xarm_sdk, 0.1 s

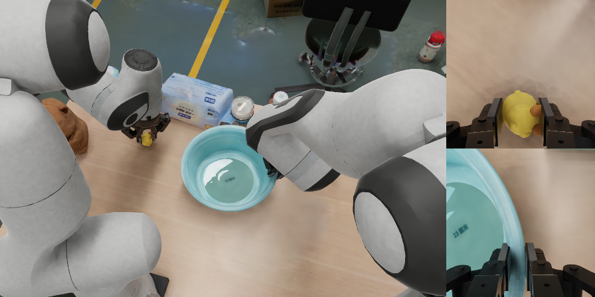R 362 -23 93, 5 32 -95, 4 -95 -32, 12. L 409 350 36, 1 15 -99, 57 -81 -11, 28. Camera -109 -14 968, 49 13 -86, 26 -97 0
right.set_servo_cartesian([361.8, -23.1, 92.6, -161.5, -3.6, 1.2])
right.set_gripper_position(118)
left.set_servo_cartesian([409.5, 349.7, 35.5, -173.5, -5.5, 34.5])
left.set_gripper_position(281)

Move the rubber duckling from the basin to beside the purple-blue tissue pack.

right.set_servo_cartesian([361.8, -23.0, 92.7, -161.6, -3.5, 1.1])
right.set_gripper_position(1)
left.set_servo_cartesian([415.8, 349.5, 28.8, -173.3, -6.2, 34.8])
left.set_gripper_position(0)
